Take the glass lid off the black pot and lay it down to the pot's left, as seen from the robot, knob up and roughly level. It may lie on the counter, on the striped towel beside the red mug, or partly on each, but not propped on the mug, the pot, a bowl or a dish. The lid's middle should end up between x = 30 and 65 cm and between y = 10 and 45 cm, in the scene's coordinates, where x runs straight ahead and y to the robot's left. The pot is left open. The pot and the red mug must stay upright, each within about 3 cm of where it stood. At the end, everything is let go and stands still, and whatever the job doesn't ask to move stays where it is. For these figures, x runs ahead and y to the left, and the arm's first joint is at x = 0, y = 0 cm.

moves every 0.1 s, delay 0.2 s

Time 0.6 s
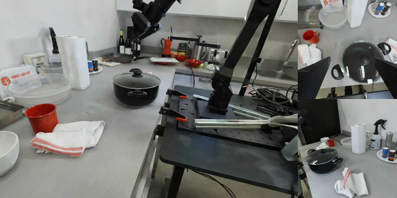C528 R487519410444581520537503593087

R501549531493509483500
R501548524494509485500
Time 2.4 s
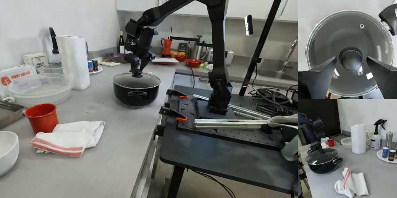C528 R489557428478596514556501583058

R501501500500500500460
R500500500500500500461
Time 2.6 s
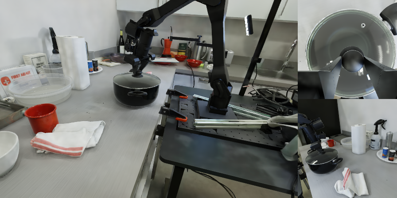C528 R489557428477596514556501583041

R499500500500500500461
hold
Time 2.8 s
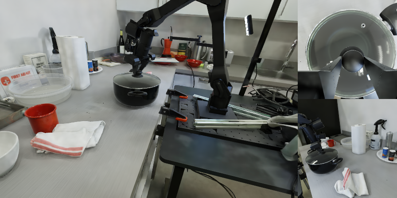C528 R489557428477596514556501583041

R500495500
R500489500
R499478492500498500490
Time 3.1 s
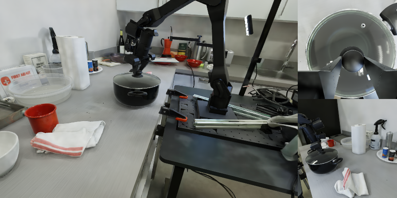C528 R489557428477596514556501583041

R497468484500497501490
R492473463500491501490
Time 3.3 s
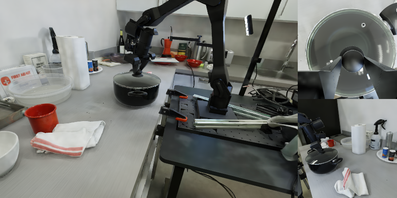C528 R489555428478597513556501583041

R489483446501487501490
R486492435500484501490
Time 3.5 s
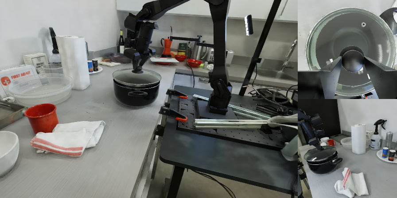C528 R488550424478597513553501585041

R484496434500483501490
R483497435501483501490
